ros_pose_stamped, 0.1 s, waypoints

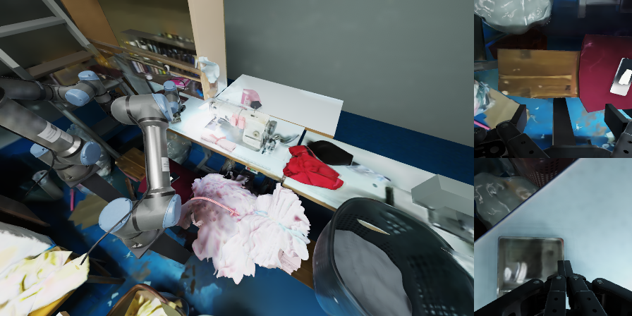R 724 241 27, 20 28 -94, 82 -58 0, 2. L 345 347 141, 0 0 -100, 9 -100 0, 87. Camera 66 -757 855, 52 34 -79, 56 -83 1
right_pose: {position: {x: 0.7239, y: 0.2415, z: 0.0267}, orientation: {x: -0.874, y: -0.453, z: -0.156, w: 0.081}}
right_gripper: {position: 0.0019}
left_pose: {position: {x: 0.3455, y: 0.3474, z: 0.1414}, orientation: {x: 0.999, y: 0.047, z: 0.001, w: 0.000}}
left_gripper: {position: 0.0873}

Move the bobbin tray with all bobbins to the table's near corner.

right_pose: {position: {x: 0.7237, y: 0.2405, z: 0.0241}, orientation: {x: -0.874, y: -0.453, z: -0.156, w: 0.081}}
right_gripper: {position: 0.0000}
left_pose: {position: {x: 0.3455, y: 0.3473, z: 0.1414}, orientation: {x: 0.999, y: 0.043, z: -0.003, w: 0.001}}
left_gripper: {position: 0.0876}
